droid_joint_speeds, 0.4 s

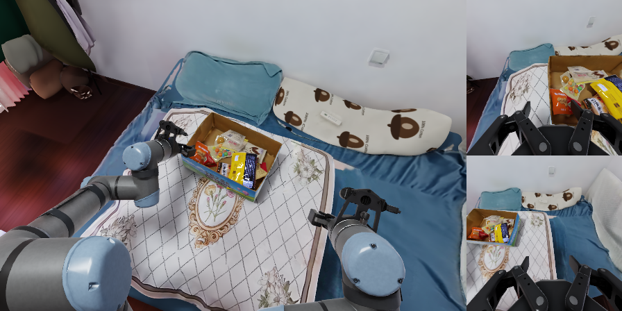R joints -66 -70 -112 -61 75 25, 498 -257 375, 51 -6 -86, -7 -100 2, 88. L joints -70 -111 -114 -4 74 22, 704 297 164, 68 -5 -73, -13 -99 -5, 87. Camera 225 -71 1040, 48 16 -86, 32 -95 0

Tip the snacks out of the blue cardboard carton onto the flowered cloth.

[0.30, -0.64, -0.03, 0.70, -0.28, 0.37, 0.00, 0.00, 0.00, 0.00, 0.00, 0.00, 0.00, 0.01]
